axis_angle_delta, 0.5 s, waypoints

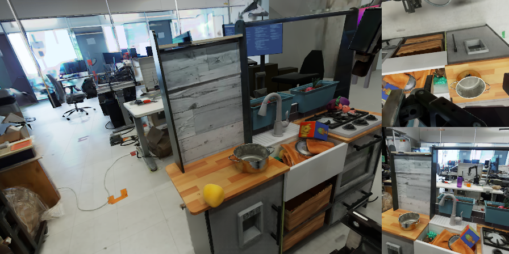R 432 -14 355, 22 -4 -97, 12 99 -1, 89. Camera 239 429 440, 87 -31 -37, -39 -91 -15

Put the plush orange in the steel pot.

position: 11.1 15.0 -12.0; rotation: 0.13 0.51 0.85 2.9
